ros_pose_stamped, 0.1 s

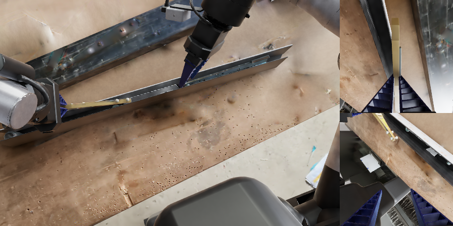R 362 -116 235, -34 62 -71, 34 -62 -71, 60. L 438 190 140, 12 -7 -99, 95 -28 13, 11. Camera 189 -1 891, 17 -7 -98, -38 -92 0
right_pose: {position: {x: 0.3616, y: -0.1157, z: 0.2349}, orientation: {x: -0.895, y: -0.229, z: 0.094, w: 0.371}}
right_gripper: {position: 0.0595}
left_pose: {position: {x: 0.4377, y: 0.1904, z: 0.1404}, orientation: {x: 0.798, y: 0.598, z: 0.027, w: 0.063}}
left_gripper: {position: 0.0110}

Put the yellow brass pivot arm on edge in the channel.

right_pose: {position: {x: 0.3615, y: -0.1157, z: 0.2350}, orientation: {x: -0.895, y: -0.229, z: 0.093, w: 0.370}}
left_pose: {position: {x: 0.4395, y: 0.2279, z: 0.1438}, orientation: {x: 0.754, y: 0.657, z: 0.013, w: 0.011}}
left_gripper: {position: 0.0000}
